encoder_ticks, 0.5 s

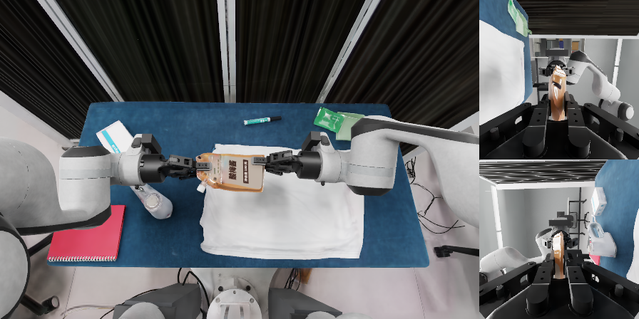R joints -59 30 52 -139 71 105 -108, 437 -47 233, -1 100 4, 0 4 -100, 10. L joints 7 13 7 -145 -81 85 24, 412 90 237, 7 -100 -1, -1 -1 100, 17. Camera 189 -5 858, 38 1 -93, 5 -100 1
1374,2393,2642,469,2855,3242,817,10,2133,2193,2123,401,1125,3015,2316,17

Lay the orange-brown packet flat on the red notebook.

1375,2394,2644,470,2856,3246,818,0,2130,2201,2128,405,1127,3013,2314,0
